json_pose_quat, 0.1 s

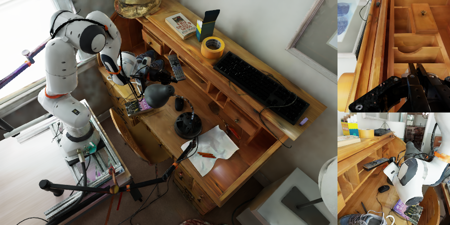R 555 -49 456, 60 -80 2, 2 -1 -100, 9. Camera 85 -674 1446, 28 42 -86, 83 -56 0
{"arm": {"position": [0.555, -0.049, 0.456], "rotation": [0.229, -0.215, 0.667, -0.676], "gripper": 0.009}}

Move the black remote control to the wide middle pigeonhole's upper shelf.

{"arm": {"position": [0.600, -0.058, 0.449], "rotation": [0.232, -0.216, 0.661, -0.680], "gripper": 0.000}}
